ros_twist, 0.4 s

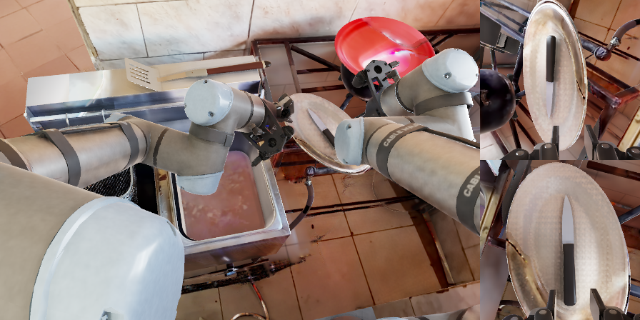R 471 -441 957, 29 8 -95, 28 -96 0, 36. L 503 -269 971, 27 -64 -72, -27 67 -69, 28. Camera 74 -27 1630, 46 -16 -87, -20 -98 7

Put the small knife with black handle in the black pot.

right_twist: {linear: {x: 0.002, y: -0.001, z: -0.006}, angular: {x: 0.00, y: 0.00, z: 0.00}}
right_gripper: {position: 0.035}
left_twist: {linear: {x: 0.001, y: 0.002, z: 0.002}, angular: {x: 0.00, y: 0.00, z: 0.00}}
left_gripper: {position: 0.028}
